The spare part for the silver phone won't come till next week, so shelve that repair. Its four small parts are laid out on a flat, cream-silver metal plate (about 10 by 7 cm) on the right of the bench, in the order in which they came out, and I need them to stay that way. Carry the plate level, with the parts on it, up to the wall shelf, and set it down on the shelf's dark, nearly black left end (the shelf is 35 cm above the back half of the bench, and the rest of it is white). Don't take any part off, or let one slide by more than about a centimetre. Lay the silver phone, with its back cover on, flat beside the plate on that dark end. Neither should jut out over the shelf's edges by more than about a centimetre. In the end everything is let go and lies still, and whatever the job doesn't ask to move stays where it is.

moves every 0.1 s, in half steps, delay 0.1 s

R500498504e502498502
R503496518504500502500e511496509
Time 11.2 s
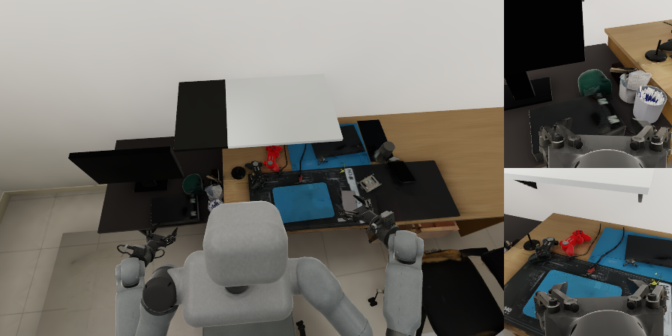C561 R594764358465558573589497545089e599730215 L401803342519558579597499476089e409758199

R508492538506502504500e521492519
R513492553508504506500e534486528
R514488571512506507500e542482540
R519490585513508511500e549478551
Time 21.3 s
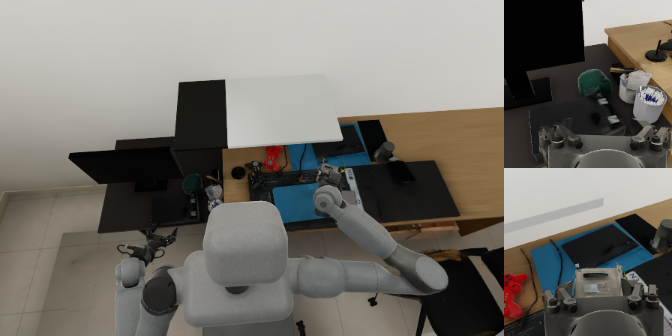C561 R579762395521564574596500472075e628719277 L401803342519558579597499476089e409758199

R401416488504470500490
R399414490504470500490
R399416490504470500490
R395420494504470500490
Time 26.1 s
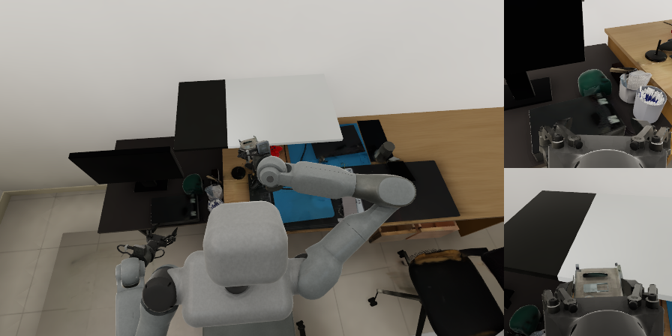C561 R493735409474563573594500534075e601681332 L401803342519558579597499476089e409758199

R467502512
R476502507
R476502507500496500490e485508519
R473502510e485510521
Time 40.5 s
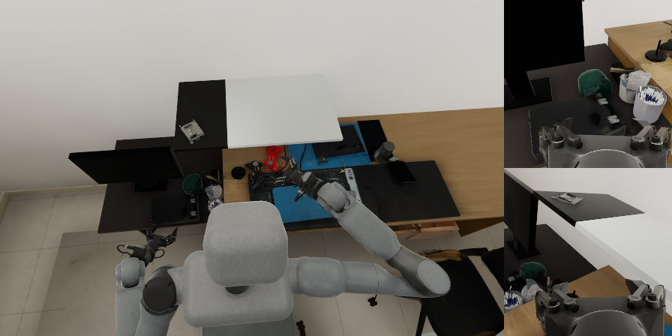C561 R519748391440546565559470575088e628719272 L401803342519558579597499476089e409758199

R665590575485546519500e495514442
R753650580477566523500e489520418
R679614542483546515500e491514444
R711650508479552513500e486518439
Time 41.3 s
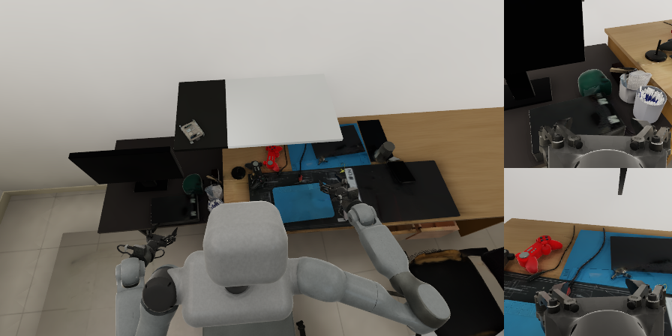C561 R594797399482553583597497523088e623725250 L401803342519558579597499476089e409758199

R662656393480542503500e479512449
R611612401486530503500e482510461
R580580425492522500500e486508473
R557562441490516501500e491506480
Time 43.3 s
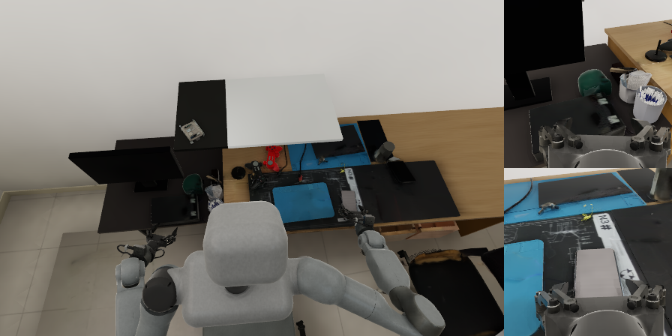C561 R625831378503563577600501495088e620728244 L401803342519558579597499476089e409758199

R500510506
R500510506
R500510504
R498510502
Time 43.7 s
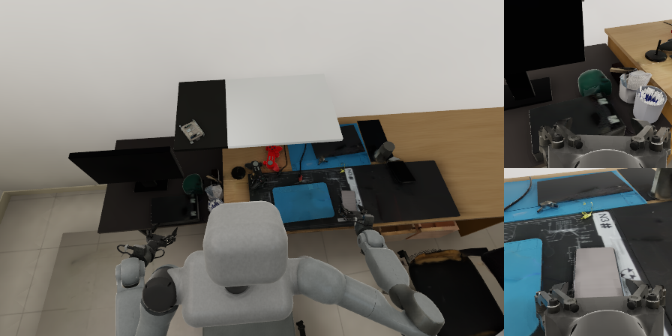C561 R625832379503563577600501495088e621729246 L401803342519558579597499476089e409758199

R500510502
R500510502
R500510502
R498512500
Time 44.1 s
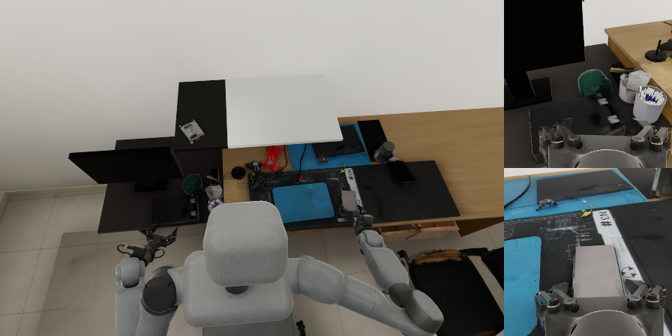C561 R625834380503563577600501495088e621729247 L401803342519558579597499476089e409758199

R498510500
R498512498
R500500500
R500500500500500500500
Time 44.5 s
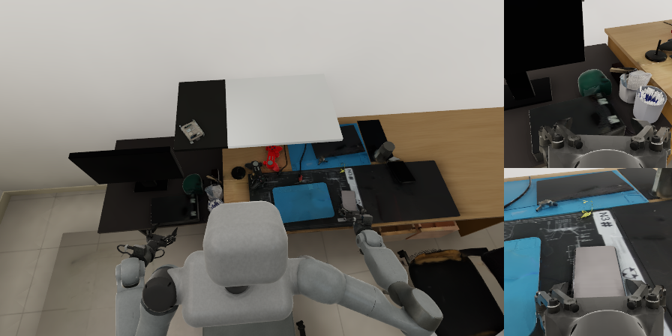C561 R625834381503563578600500495088e621730248 L401803342519558579597499476089e409758199

hold
R498504498
hold
hold
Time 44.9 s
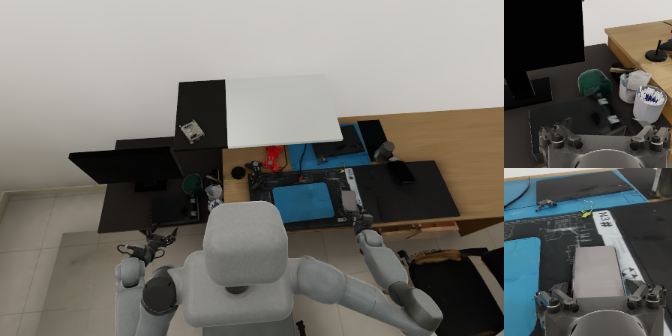C561 R625834381503563578600501495088e621730248 L401803342519558579597499476089e409758199

R500500500500500500494
R500496500500500500494
R500498500500500500476
R500498498500500500479
R498500498500500500486
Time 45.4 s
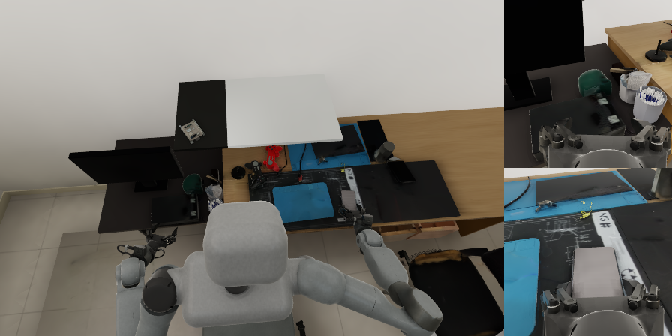C561 R625834381504562578600500495076e621730248 L401803342519558579597499476089e409758199

R498500498500500500487
R498500500500500500487
R498500500500500500487
R498488500
R498476500
R484450505
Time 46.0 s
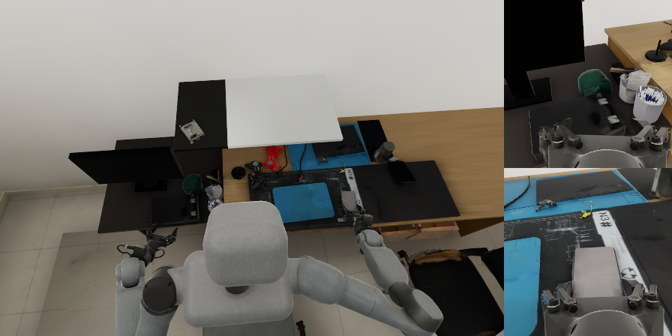C561 R625833380504563577600500495076e621729246 L401803342519558579597499476089e409758199

R471428510
R451420515
R441422515
R459452510
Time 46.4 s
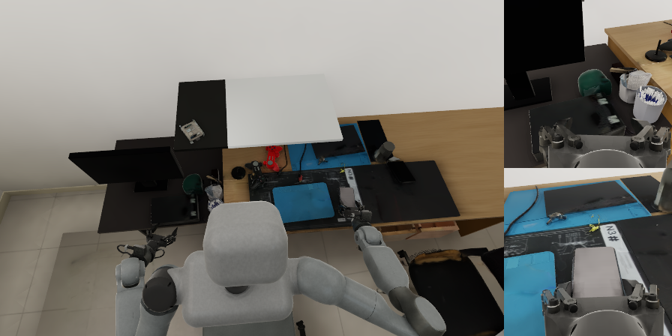C561 R617820381504564577600500495076e619727242 L401803342519558579597499476089e409758199

R484476507
R504496502
R502496504
R502496504
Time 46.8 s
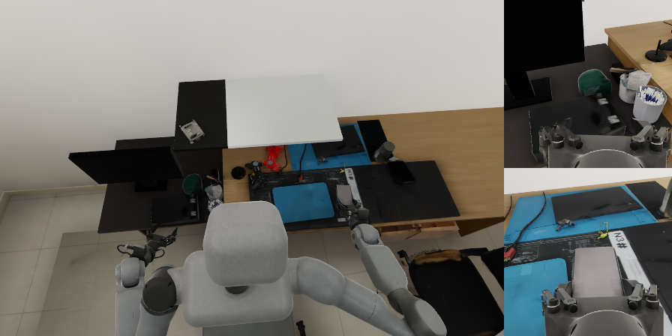C561 R615817382504563578600500495076e619727241 L401803342519558579597499476089e409758199

R502496504
R502496504
R500496504
R500496502
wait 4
R490494503500498500490
R480488503500496500490
R458474508500492500490
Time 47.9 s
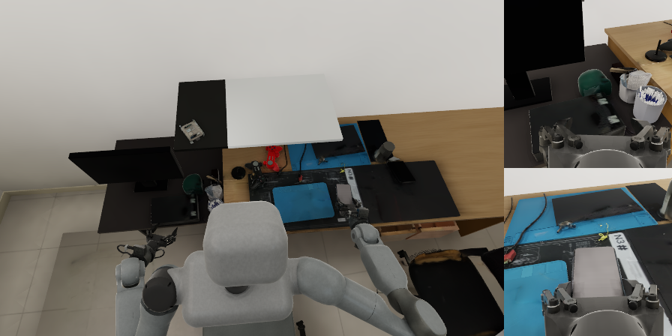C561 R613816383503562578600500496076e619727241 L401803342519558579597499476089e409758199

R440462509500488500490
R419446515500484500490
R407438517500484500490
R399432522502482500490
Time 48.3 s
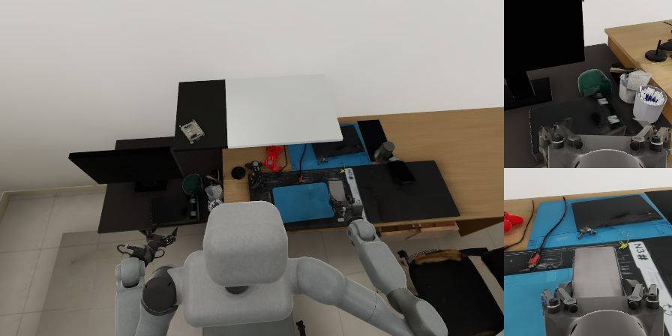C561 R599807385496563578600500505076e619726242 L401803342519558579597499476089e409758199

R397432522502480500490
R399434522500482500490
R397430522502482500490
R395428520502482500490
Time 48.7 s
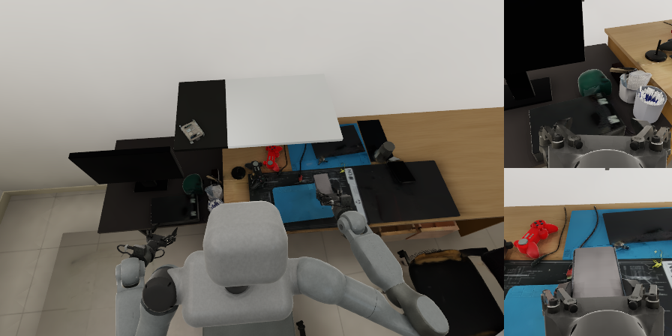C561 R579794388486563576599501517076e622725247 L401803342519558579597499476089e409758199

R395430518502482500490e521480555
R395428518502482500490e522474563
R394434510502484498490
R394434506502486498490
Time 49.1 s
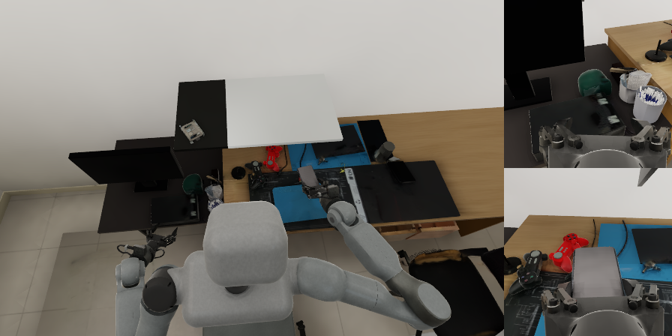C561 R560781391479563575596501527076e625723258 L401803342519558579597499476089e409758199

R392430506502484500490
R392426506502486500490
R396426504502488498490
R392426500504488498490
